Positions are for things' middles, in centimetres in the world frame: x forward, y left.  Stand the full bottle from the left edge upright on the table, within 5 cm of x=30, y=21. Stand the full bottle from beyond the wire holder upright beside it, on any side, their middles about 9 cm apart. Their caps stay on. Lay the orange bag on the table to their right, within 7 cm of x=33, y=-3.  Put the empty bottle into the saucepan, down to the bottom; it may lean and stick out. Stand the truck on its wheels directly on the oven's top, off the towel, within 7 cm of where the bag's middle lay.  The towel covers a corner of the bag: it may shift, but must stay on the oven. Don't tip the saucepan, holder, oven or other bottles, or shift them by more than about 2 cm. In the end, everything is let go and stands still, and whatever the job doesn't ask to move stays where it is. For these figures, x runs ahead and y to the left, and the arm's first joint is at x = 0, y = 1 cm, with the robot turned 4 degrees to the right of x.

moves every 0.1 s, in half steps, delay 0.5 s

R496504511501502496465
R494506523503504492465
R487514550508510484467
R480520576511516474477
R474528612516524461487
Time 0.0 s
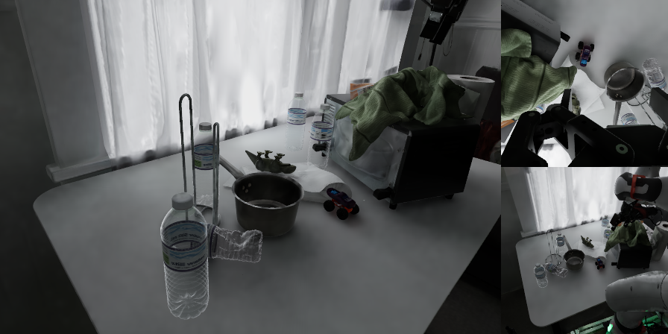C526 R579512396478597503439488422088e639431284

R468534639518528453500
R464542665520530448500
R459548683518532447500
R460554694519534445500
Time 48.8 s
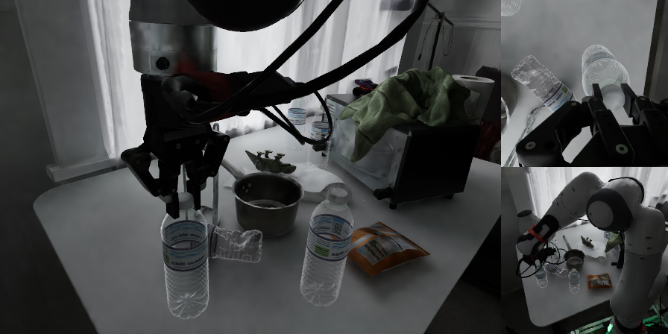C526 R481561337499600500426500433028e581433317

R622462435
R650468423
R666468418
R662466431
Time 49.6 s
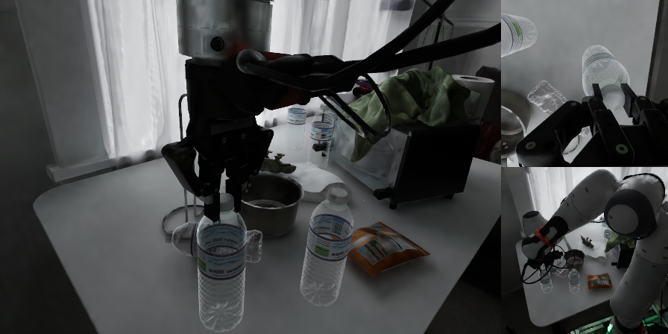C526 R497556327500600498426499433028e596427308

R545502516
R521514507
R501520503
R491520501
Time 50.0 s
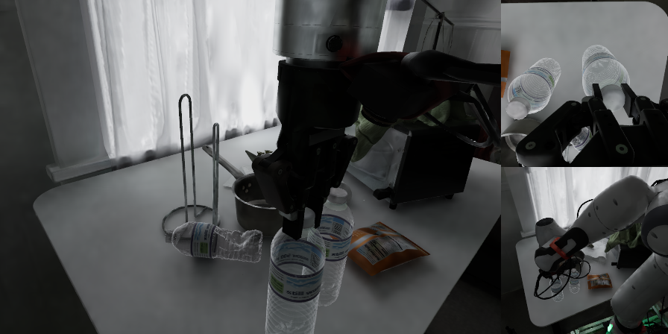C526 R521554320501600499426500433028e617425297

R485520501
R481520500
R479520499
R479512499
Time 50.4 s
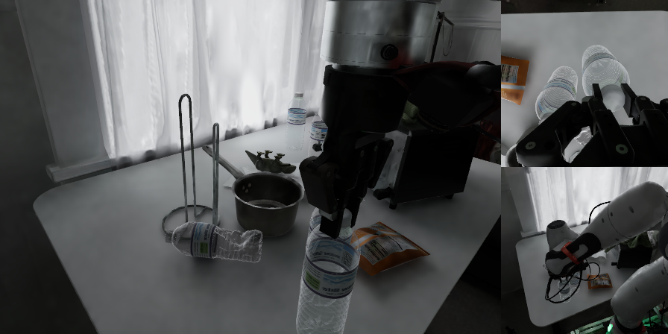C526 R528556322501600500426500433028e623426294

R479504499
R481498500
R483500500
R483500500
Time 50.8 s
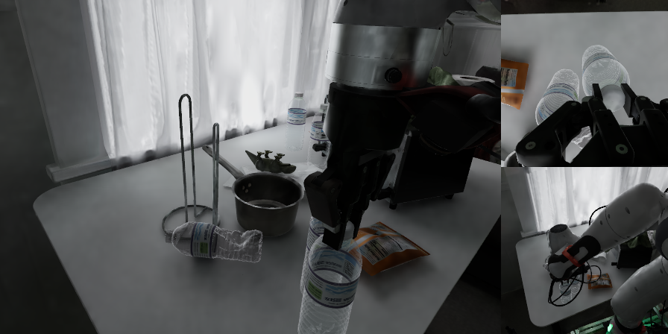C526 R529560322500600500426500433028e622426295

R485500501
R487500500
R493500502
hold
hold
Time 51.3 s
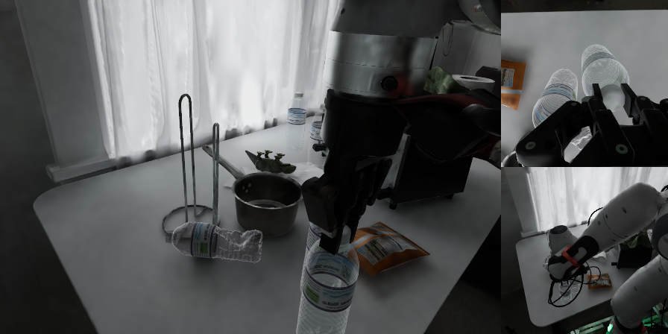C526 R528561322499600500426499433028e620425296

R503500503
R504500501
R504500501
R504500501
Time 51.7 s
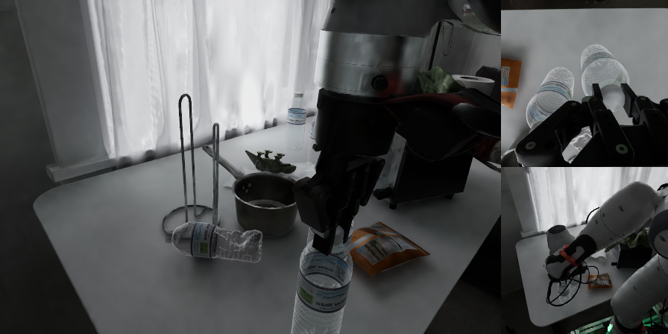C526 R526561322499600499426499433028e618425297

R504500501
R504500501
R504500501
R504500501
R504500501
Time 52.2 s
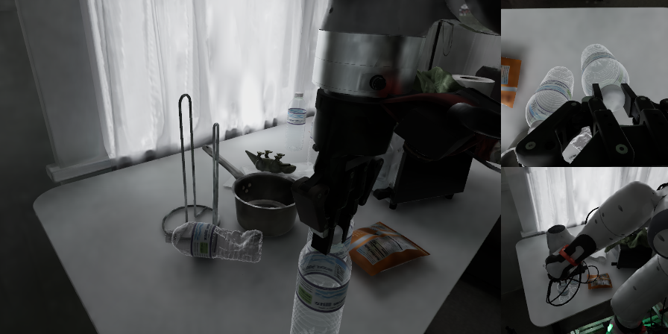C526 R526561322499600500426499432028e618425297

R504500499
hold
hold
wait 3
R504500499501498498540
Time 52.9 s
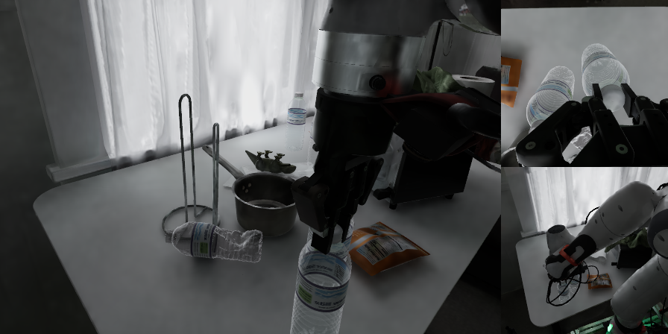C526 R526561322499600500426500433028e618425297

R504500499501498498540
R504498499501500498540
R503498499500500500540
R503482499500500500540
R503464499500500500533
R497436501500500500524
R490414505499500502515
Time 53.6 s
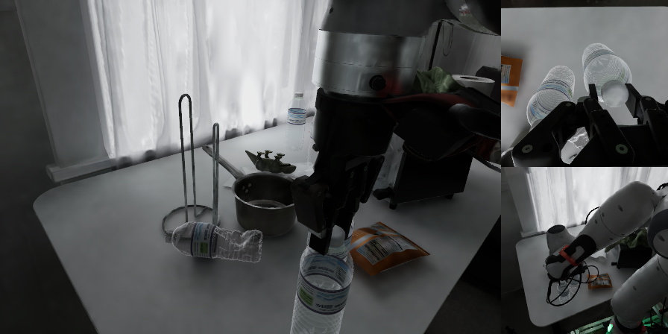C526 R526561322500600500426500433046e618425297

R469422515499492496506
R455440527500486489500
R432480544501476479500
R412514558502468471500
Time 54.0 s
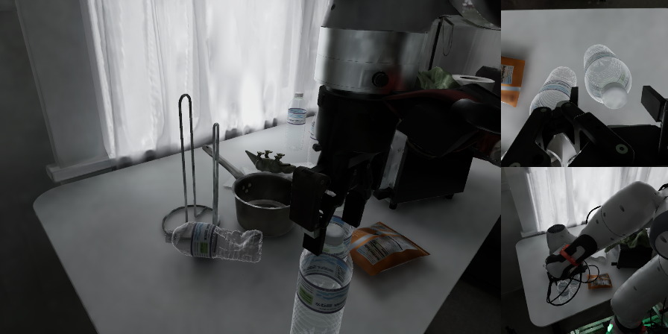C526 R527558322501600501426501433082e620426296

R395548571499458460500
R382570577498452451500
R372592589497448448500
R363606596497450448500
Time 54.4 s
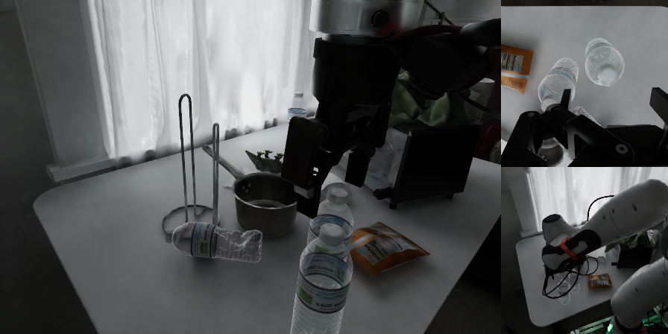C526 R524547325504600504429506430088e620426296

R363618602496452452500
R365624608495456454500
R377622603495462460500
R385618598495466465500
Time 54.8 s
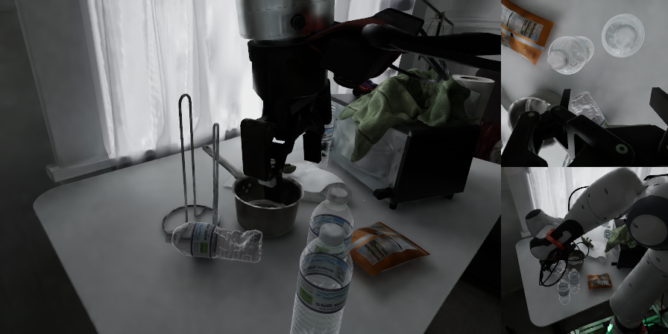C526 R513551337522597513448523418088e600428306

R403604578495472471500
R415588561496476475500
R436568537496482482500
R450552521496486486500
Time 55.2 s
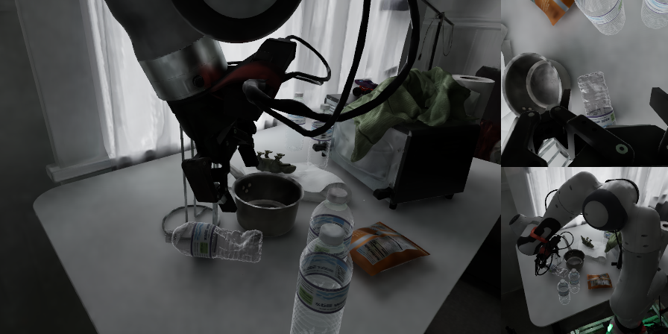C526 R497564354539589522473534410088e573440322

R465540509497488490500
R473532505496488492500
R481528500496490492500
R484526497496492492500
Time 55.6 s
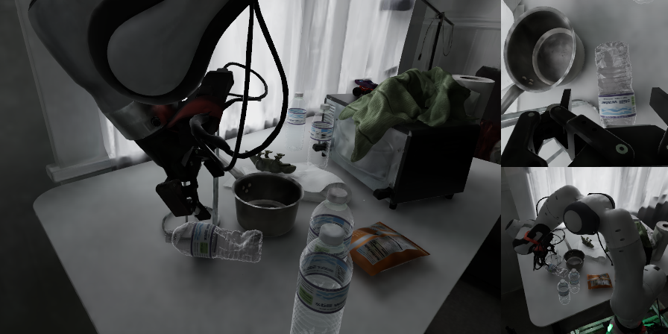C526 R487575366547584527486537408088e558454329

R487526493496492494500
R488528492496492494500
R490528492496492494500
R490528492496492494500
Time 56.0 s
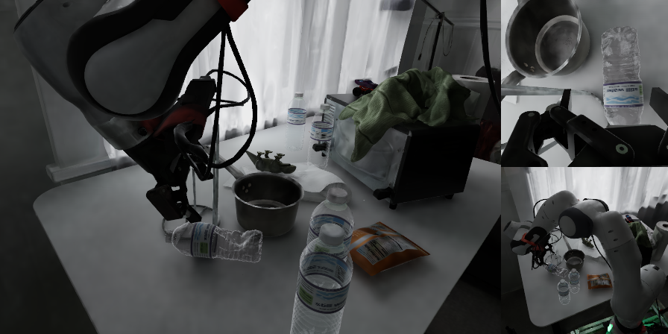C526 R484577368548583528489538408088e554459330

R492526493495494496500
R494520494
R497510497
hold
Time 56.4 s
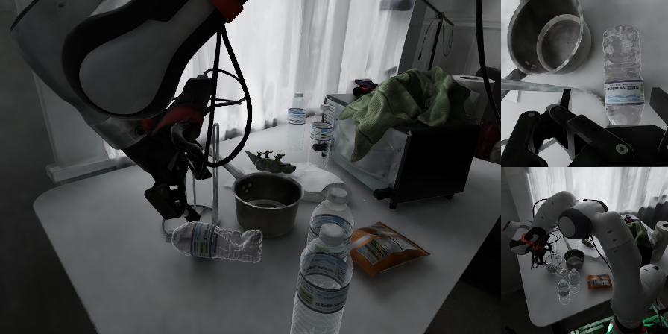C526 R484577368548583528490537408088e553461330

R499496497
R501494496
R502496494
R504498495
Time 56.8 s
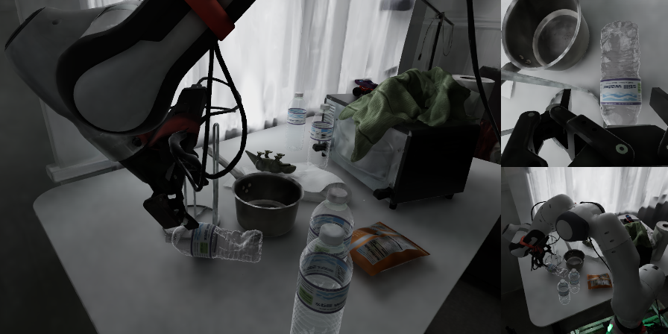C526 R483581368549582529494537407088e551463329

R505498498
R505496498
R504496499
R504496499
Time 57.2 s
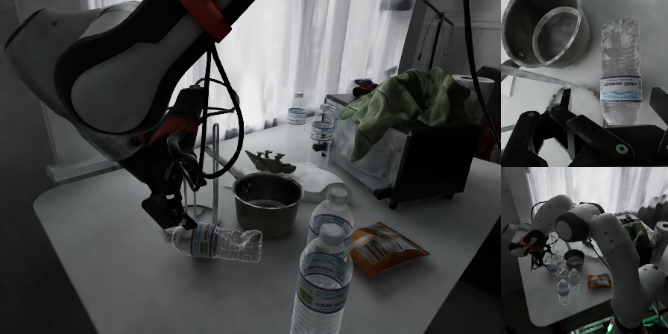C526 R482581368549582528493536407088e550464330

R504496499
R504496499
R504498499
R504498499
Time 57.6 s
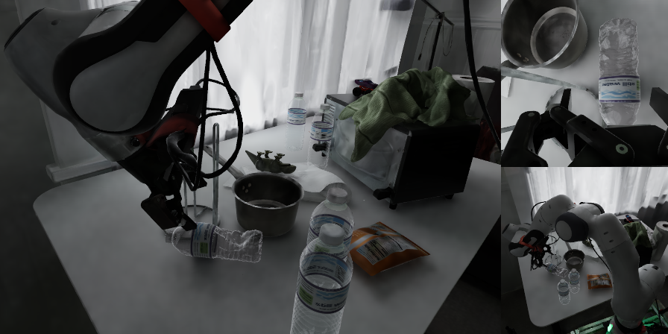C526 R482580368549583528493536407088e550463330

R504500499
R504500499
R504502499
hold
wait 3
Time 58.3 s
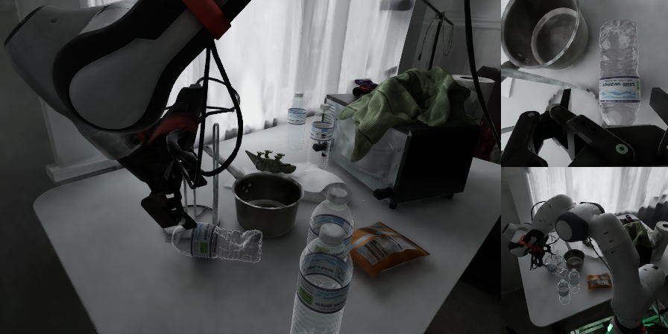C526 R482580368549583528493536407088e551463329

hold
R500518500
R503536499500502500500
R503560497502504501500
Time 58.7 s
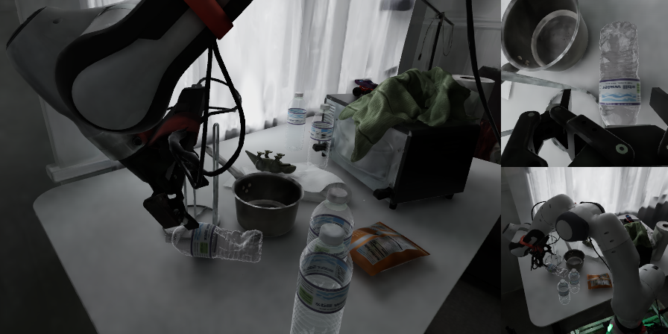C526 R483580367550582528493536407088e551463330

R501580498
R496594499501506503500
R494598500503506503500
R490584503503504503500
R486568504506504502500
R483544505506504502500
R479526505506502502500
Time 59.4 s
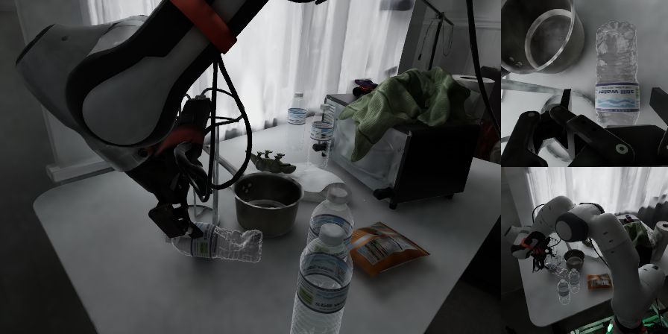C526 R485587367550582527493535406088e550465330

R477516507508502503500
R477514507508502503500
R478514507508502503500
R479516505506502502500
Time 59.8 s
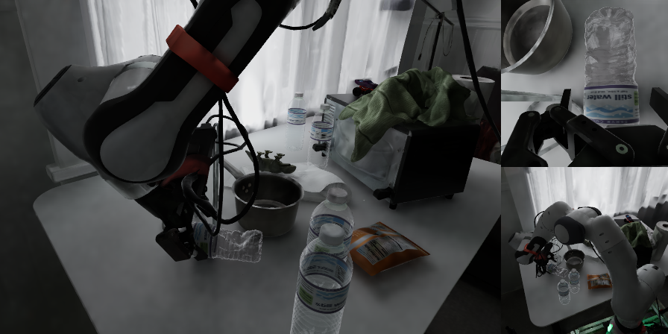C526 R487596366551583525492533406088e548469331

R483514507506502502500
R487512506
R494508506
R496502505
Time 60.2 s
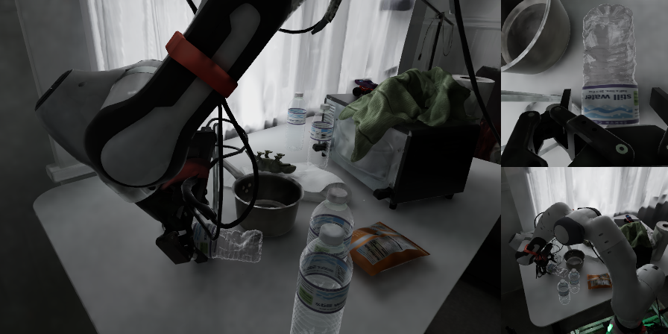C526 R486597366550583525491534406088e547470331

R499498504
R501496503
R504496501
R504496499
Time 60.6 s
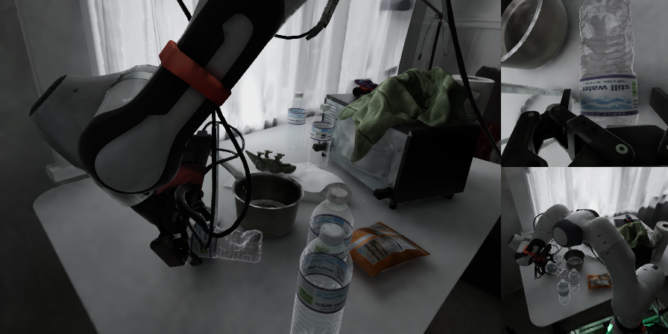C526 R484599367550583526490535407088e546472331

R504496499
R504496499
R504496499
R504496499
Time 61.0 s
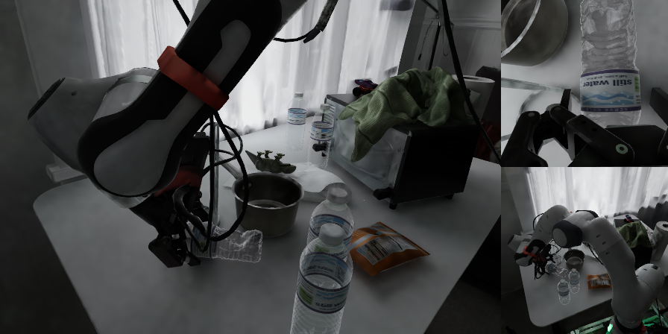C526 R483600367550583527490536407088e545473331

R504496499
R504496499
R504496499
R504496499
R504496499
R504496499
R503496499
R503498499500498500460
R503498499500498500460
R503500497500498500460
R503500497500500500460
R501500498500500500460
R501500498500500500460
R501504498498500499460
